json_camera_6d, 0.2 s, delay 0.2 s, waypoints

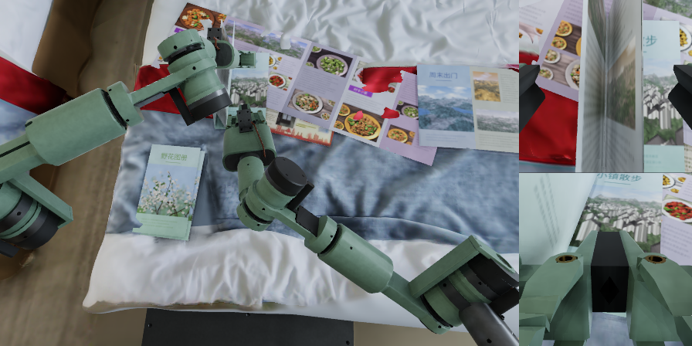R -34 -143 746, -8 -62 78, 99 -14 -1, 0. L -80 -252 731, 6 -27 96, 100 2 -6, 75. Camera 734, -6 -28 -96
{"right": {"position": [-0.034, -0.143, 0.746], "rotation": [-0.117, -0.776, -0.620, 0.990, -0.142, -0.009], "gripper": 0.000}, "left": {"position": [-0.080, -0.252, 0.731], "rotation": [0.005, -0.962, -0.272, 0.998, 0.022, -0.061], "gripper": 0.075}}

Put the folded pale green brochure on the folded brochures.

{"right": {"position": [-0.031, -0.143, 0.749], "rotation": [-0.120, -0.769, -0.627, 0.989, -0.145, -0.012], "gripper": 0.000}, "left": {"position": [-0.080, -0.252, 0.731], "rotation": [0.010, -0.961, -0.278, 0.998, 0.028, -0.060], "gripper": 0.021}}
